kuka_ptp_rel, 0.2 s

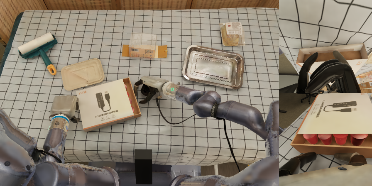R joints 42 -110 39 -65 -110 0 30, 350 42 20, -51 66 -55, 84 51 -18, 34, tips -2 95 118, -16 123 141, -25 79 102, -36 79 79, -53 78 71. L joints -37 -94 13 -113 32 101 46, 265 277 32, 12 -53 -84, 98 22 0, 33, tips 34 92 116, 61 120 134, 54 77 86, 61 79 67, 72 81 52. Camera -3 -1 860, 41 4 -91, 7 -100 -2

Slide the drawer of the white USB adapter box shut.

R: PTP_REL {A1 -3.44, A2 -5.70, A3 7.70, A4 -1.30, A5 -11.01, A6 -6.39, A7 0.68}
R: GRIP(40.0)
L: PTP_REL {A1 0.00, A2 0.00, A3 0.00, A4 0.00, A5 0.04, A6 0.06, A7 0.00}
L: GRIP(40.4)
